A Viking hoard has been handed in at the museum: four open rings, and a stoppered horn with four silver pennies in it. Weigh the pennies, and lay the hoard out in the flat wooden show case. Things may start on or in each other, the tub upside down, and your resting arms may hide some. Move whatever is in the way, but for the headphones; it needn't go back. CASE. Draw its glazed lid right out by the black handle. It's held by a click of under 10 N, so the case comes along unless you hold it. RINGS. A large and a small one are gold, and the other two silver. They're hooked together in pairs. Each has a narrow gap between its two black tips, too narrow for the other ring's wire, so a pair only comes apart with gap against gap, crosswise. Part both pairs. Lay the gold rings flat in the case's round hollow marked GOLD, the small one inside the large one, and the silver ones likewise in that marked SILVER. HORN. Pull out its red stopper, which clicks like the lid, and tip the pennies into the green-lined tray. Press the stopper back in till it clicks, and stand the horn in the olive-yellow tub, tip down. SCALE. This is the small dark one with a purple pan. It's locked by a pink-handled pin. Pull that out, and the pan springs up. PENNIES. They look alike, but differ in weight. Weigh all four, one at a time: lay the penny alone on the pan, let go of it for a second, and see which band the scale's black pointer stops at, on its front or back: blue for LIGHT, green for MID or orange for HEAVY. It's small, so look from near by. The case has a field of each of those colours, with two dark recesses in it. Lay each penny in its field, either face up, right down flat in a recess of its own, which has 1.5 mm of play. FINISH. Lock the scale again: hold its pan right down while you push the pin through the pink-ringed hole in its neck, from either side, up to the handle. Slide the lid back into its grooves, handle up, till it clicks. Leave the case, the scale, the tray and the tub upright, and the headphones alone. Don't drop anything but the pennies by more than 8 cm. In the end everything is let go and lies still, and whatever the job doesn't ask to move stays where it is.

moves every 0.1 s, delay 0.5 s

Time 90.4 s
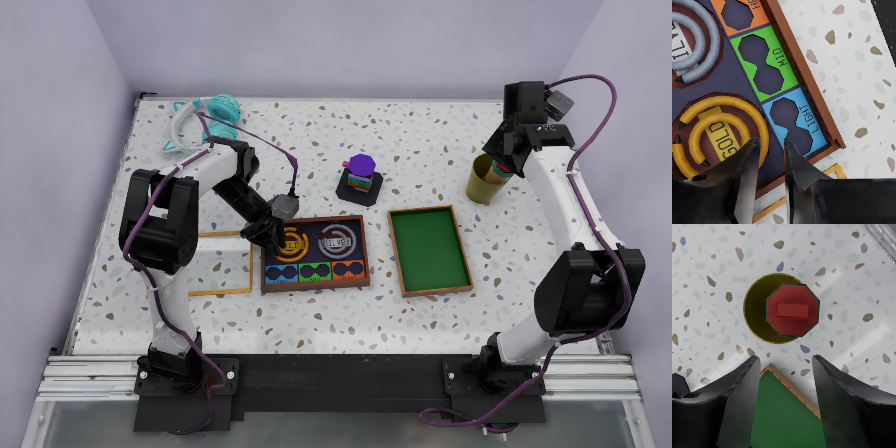C561 R596689399538572558576511436045 L477724359567560457463477410018

R506499502500502498500
R504498500
R502497500
R500497500
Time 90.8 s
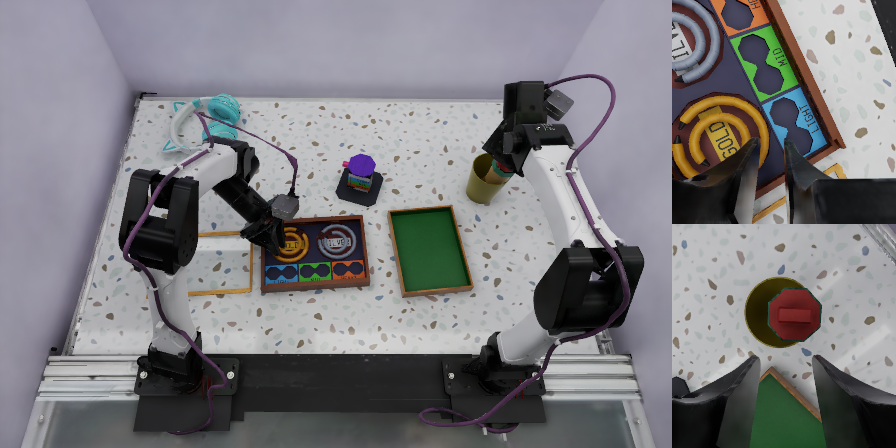C561 R596690400539571558576511436045 L477724359567560457463477410018

R499497500
R499497501
R499498500
hold
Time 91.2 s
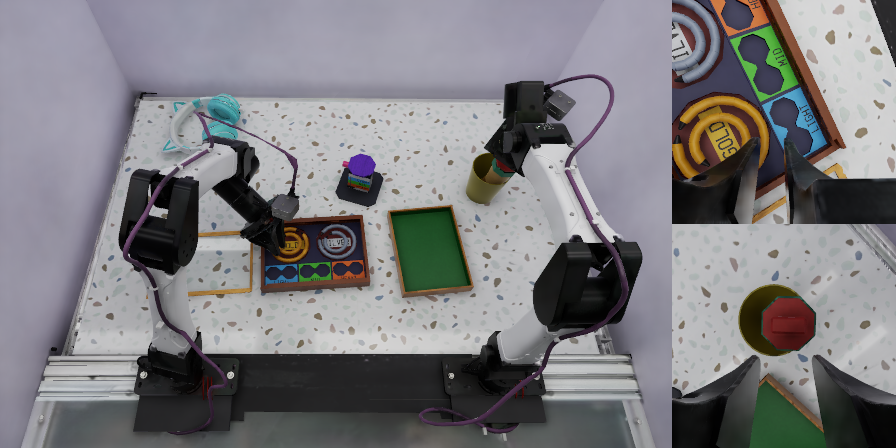C561 R598691401542571557575509434045 L477724359567560457463477410018

hold
hold
hold
hold
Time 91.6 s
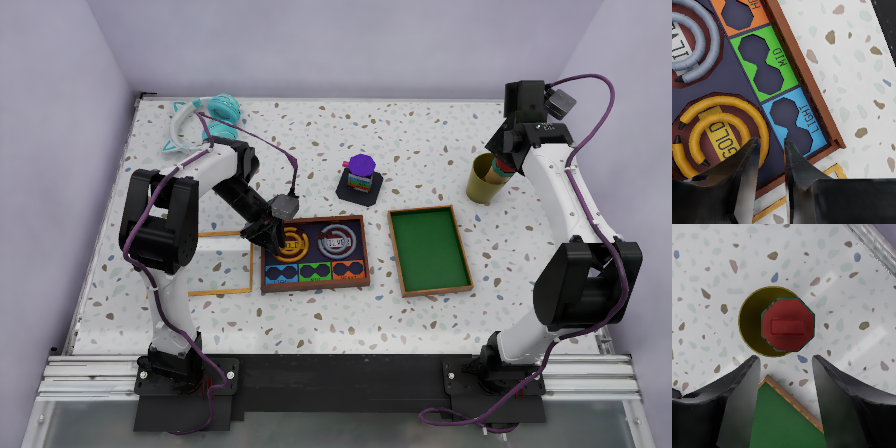C561 R598690401542570558574509434045 L477724359567560457463477410018

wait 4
R504507504500501502500 L506495501494495503504
R508514509501502503500 L513491502489490505500
R511519513501502503500 L518486504484486507508
R510521517502501503500 L523482504481484508506
R506520516502499502500 L525480504479482508510
R504518514 L525479502477480507507
R501514509 L525478500475479507509
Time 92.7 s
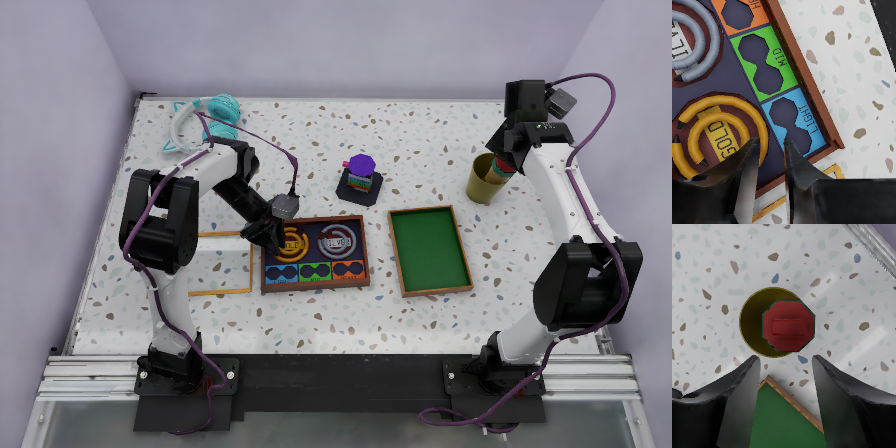C561 R599690401542570558574509434045 L477724359567560457463476410018

R500510507 L525477500475479507506
R498509504 L526476501475479507509
R498508503 L526475500475480507507
R498509502 L526475500475480506509
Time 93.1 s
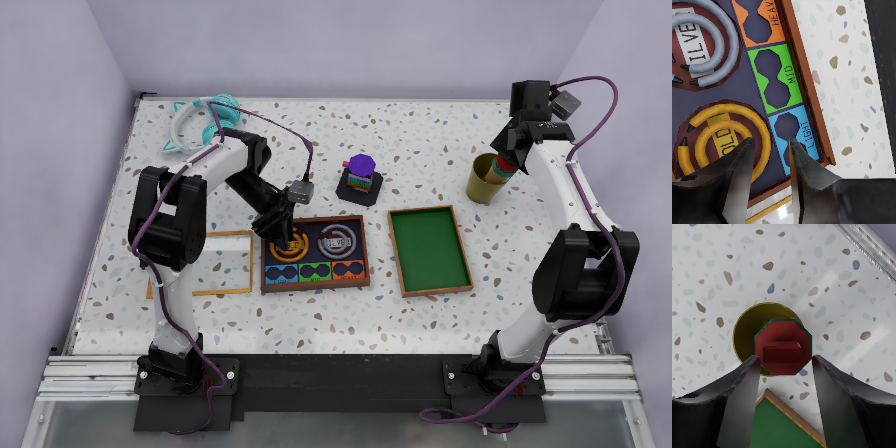C561 R603694404543570556572510432045 L483721361567561458480460411028

R498509502 L526475500475480506506
R499508501500499502460 L526476500475480506509
R499505501500500501460 L527476501476480506506
R500502501500500501468 L527476503477480506510
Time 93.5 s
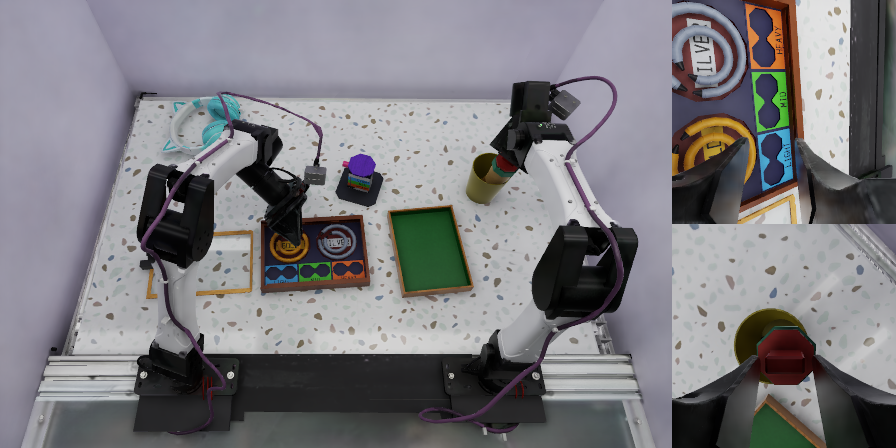C561 R603695406543570557573511432045 L489717363569559458501442418037

R500501500500500500471 L528476505478480506507
R500502500499500500471 L528476507478480505510
R500502500499500500471 L529476508479481505506
L529477508479481505509
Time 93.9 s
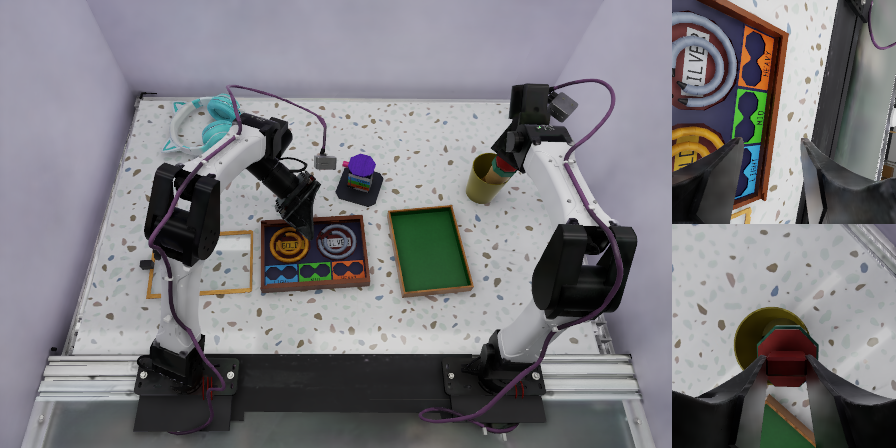C561 R603697406542570558573512433031 L495712363571557459521427434046

L529477508479481505506
R499487500 L529476508479481505509
R500472499 L528476508479481505506
R500458499 L528476509480481504509
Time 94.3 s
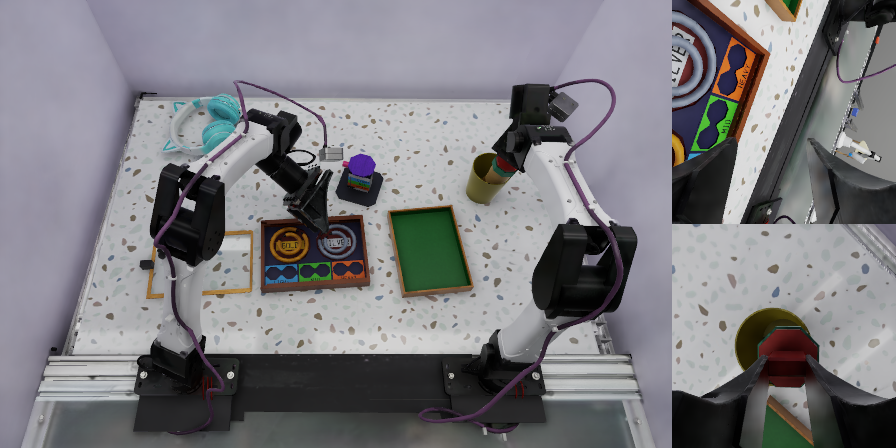C561 R603697406542570558573512433030 L501707363573556460539419457056

R500444499 L528477508480482504506
R501450498 L522480507486486502505
R501449496 L523479508487487501506
R501452493 L523479508486486502506
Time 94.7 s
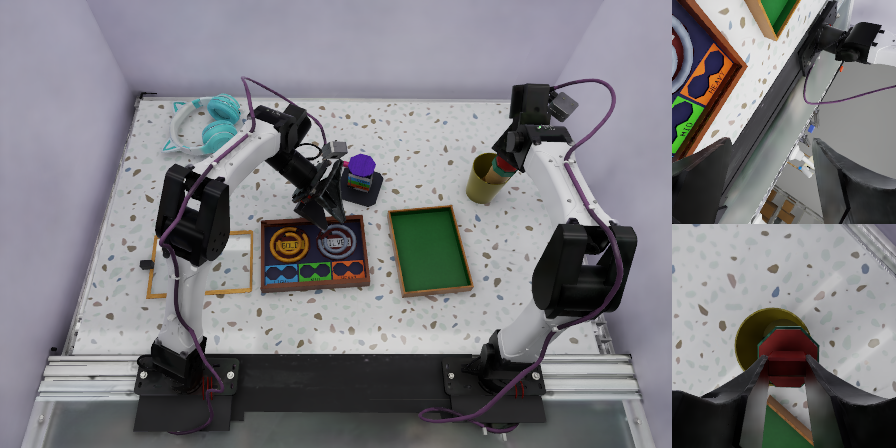C561 R603697406541571557573512433030 L507703365574555462553417482065

R501459493 L520480508490489500500
R498452494 L521479508489488501500
R496450491 L522479508487487502500
R496457492 L519480507490489501500
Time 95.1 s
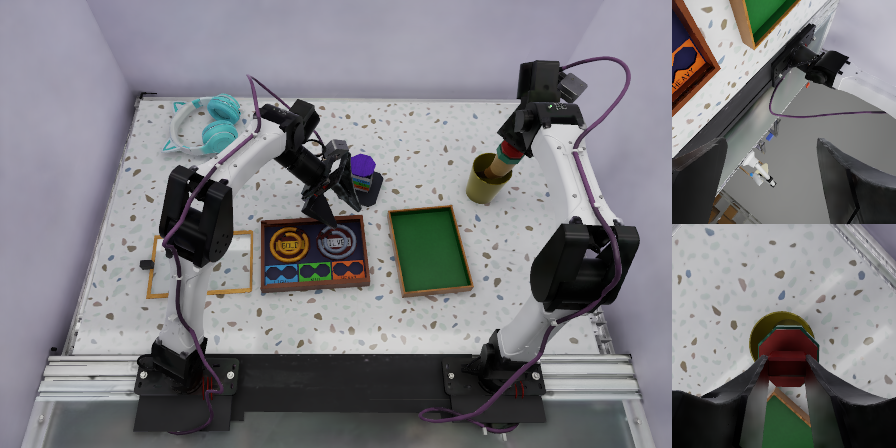C561 R603686408541571557574512433030 L513699366575555464561421507072

R485470483506495499490 L519481507490490501500
R475486470508491498490 L519482507490489502500
R469490465510489498490 L519481508491489502500
R463477469517486497490 L519482508491489502500
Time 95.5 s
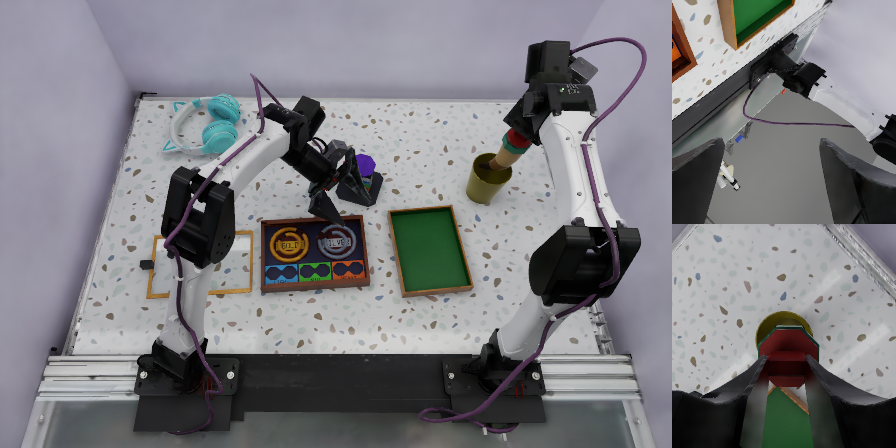C561 R603676408541572557574511433030 L518696368577555466563427525076

R463469478523485498490 L518483508491489503500
R463476479523485498490 L518483508491489503500
R472478488519489499490 L515487508494491502500
R471481489518489499490 L515488508494491503500
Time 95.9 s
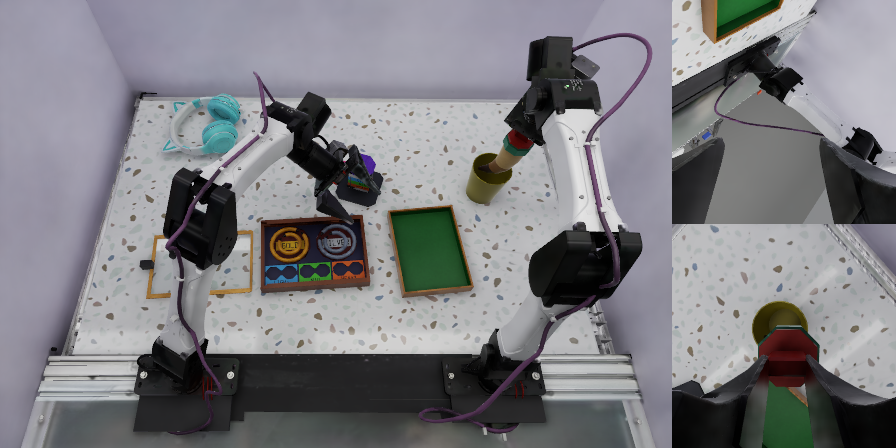C561 R600676402539574555576508435030 L522692369577554467563434541076

R470481488519488499490 L515488508494491503500
R464486480520486499490 L517486509493490504500
R472480484518490499490 L514488508495492502500
R474476486519491500490 L514490507494491503500
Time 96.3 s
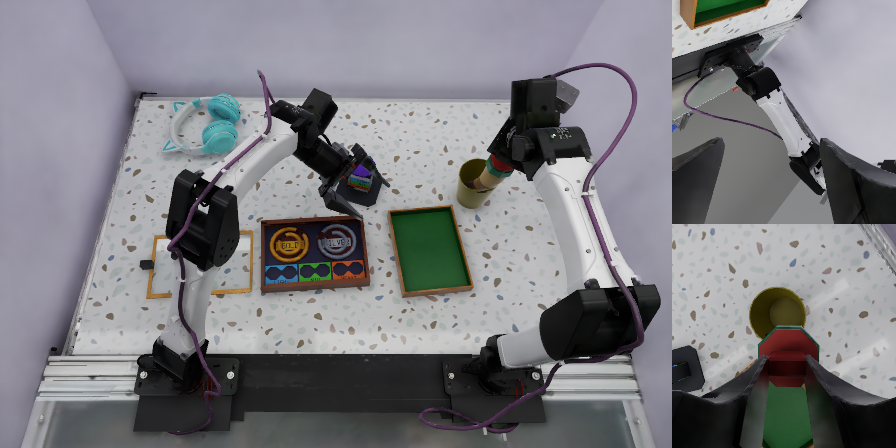C561 R589677391531567567584513448030 L526689369578554468561443555076

R474477488520491500490 L514491507493490504500
R469485481520489499490 L516490507492489504500
R477482484518492499490 L514490507495492503500
R478478486519493500490 L516493505499494501500
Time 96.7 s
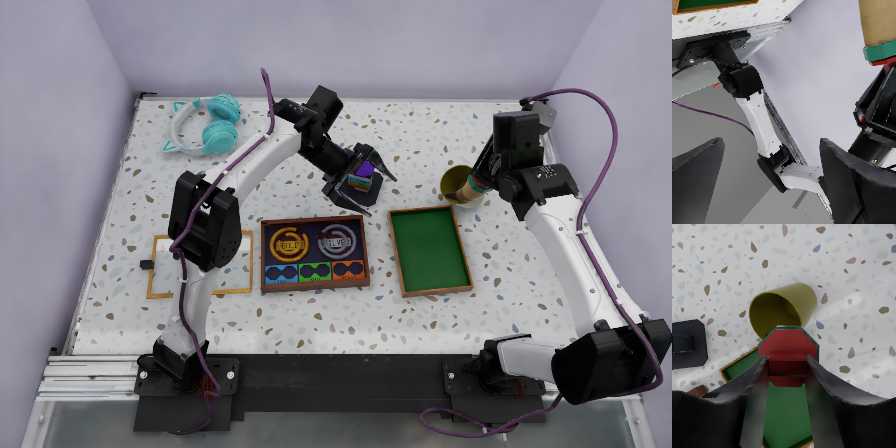C561 R581680385524563574590515459030 L529687370578554469559451564076

R478477487520494500490 L517497504501496500500
R476482484519494500490 L518501502502497499500
R478482485517494501490 L518502502503498499500
R485478490517497502490 L513502503503499499500
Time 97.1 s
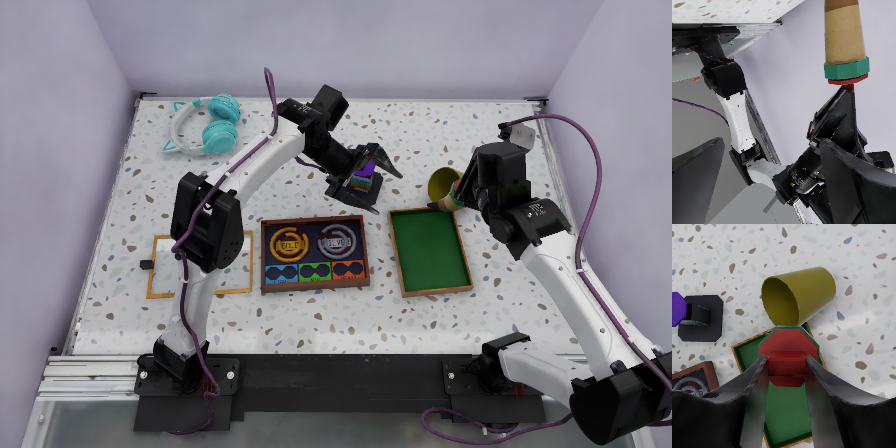C561 R570683377511555583595518475030 L532685371578555470555463575076

R490478494516499503490 L508503504503499499500
R490479494514499503490 L505503505503499499500
R492478496513500504490 L504500505504499499500
R494478497512501504490 L503500504504500499500
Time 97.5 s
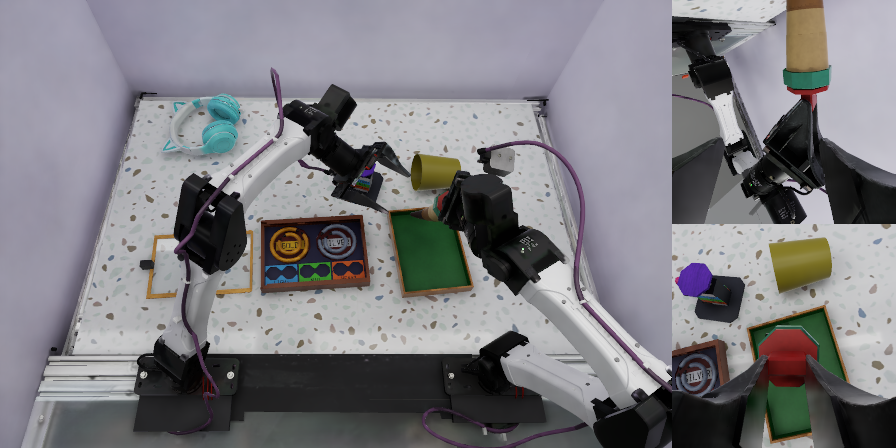C561 R561684370501547588598517489030 L536684371578556472553466578076

R495479498512501504490 L503500503503500499500
R496479498511501504490 L503500503503500499500
R496480498511501504490 L503500502
R496479498511501504490 L502500501
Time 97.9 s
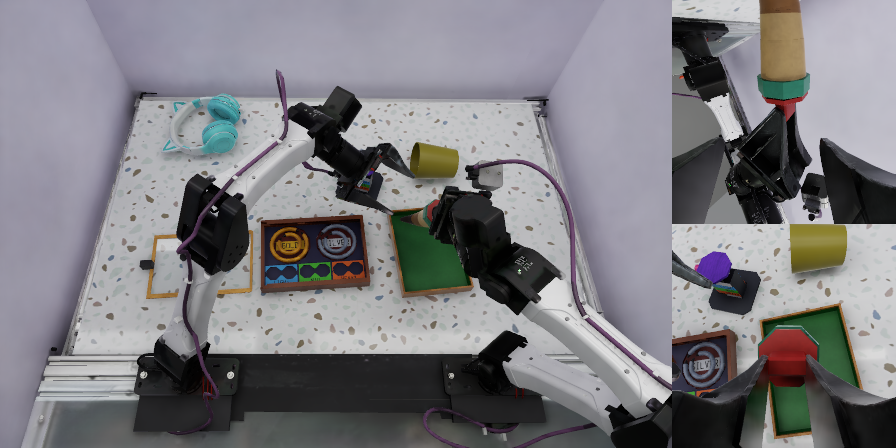C561 R556685366496542591599517497030 L538685371578556472552466578076

R497479499510502504490
R499479501509502505490
R501478503508503505490
R502479503508503505490
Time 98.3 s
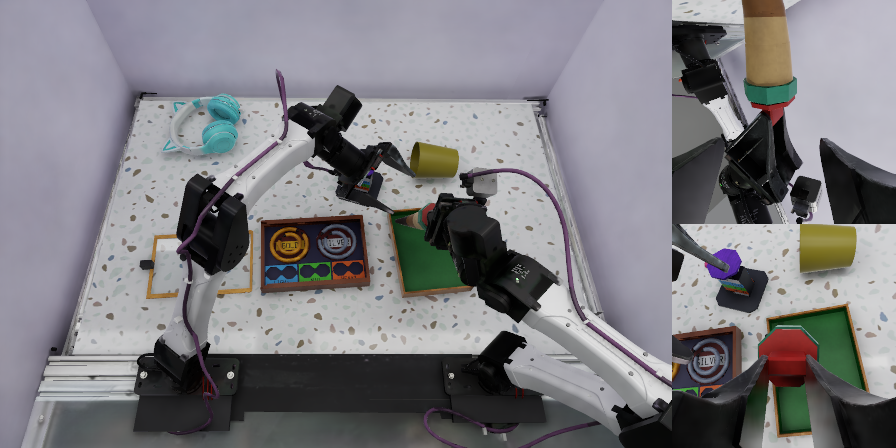C561 R554685364493539592599516500030 L539685372579556473552465578076

R502479502508503505490
R502479502508503505490
R502481502507503504490
R501487502505502503490
